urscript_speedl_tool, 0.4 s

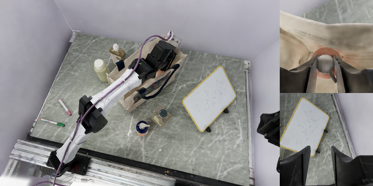R 367 428 85, 39 48 78, 90 0 -44, 44. L 123 653 426, 52 53 67, 78 1 -62, 32. Camera 811, -2 93 36, 100 2 0

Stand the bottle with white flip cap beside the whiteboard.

speedl(in_tool([0.000, 0.000, 0.000, 0.00, 0.00, 0.00]), a=5) # right
rq_move(133) # right
speedl(in_tool([0.051, -0.008, -0.068, 0.00, -0.01, 0.01]), a=5) # left
rq_move(255) # left
